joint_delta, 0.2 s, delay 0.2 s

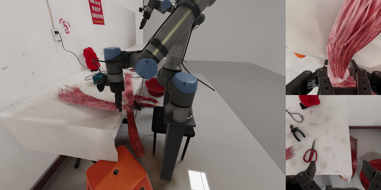R joints -73 -55 -111 -77 81 14, 380 -479 1148, 48 -2 -88, -2 -100 2, 87. L joints -61 -82 -144 -43 90 11, 338 445 764, 0 -1 -100, 31 -95 1, 45. Camera 121 932 1159, 14 -84 -52, -99 -16 0

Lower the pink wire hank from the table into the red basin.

L453575597326500453460
